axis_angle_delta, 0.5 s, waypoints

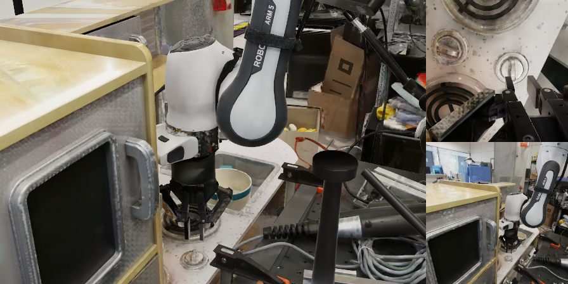R 494 -32 67, -1 0 -100, -92 -40 1, 23. Camera 90 635 626, 43 -79 -44, -88 -48 0

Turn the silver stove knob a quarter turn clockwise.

position: 0.1 0.1 -3.3; rotation: 0.10 -0.17 0.98 0.9; gripper: 2.2
